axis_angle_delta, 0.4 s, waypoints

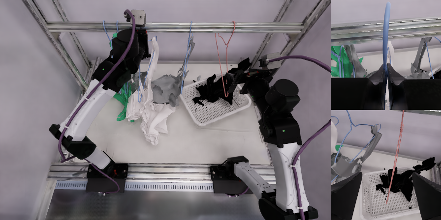R 266 -251 458, 97 24 -1, 24 -97 -1, 88. L 391 102 492, 99 -13 -11, -13 -99 0, 4. Camera -178 4 957, 50 2 -87, 2 -100 -1

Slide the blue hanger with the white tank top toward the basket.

right position: 0.0 0.0 0.0; gripper: 8.8
left position: 0.5 -0.1 -1.1; rotation: 0.31 0.63 0.71 1.2; gripper: 0.0
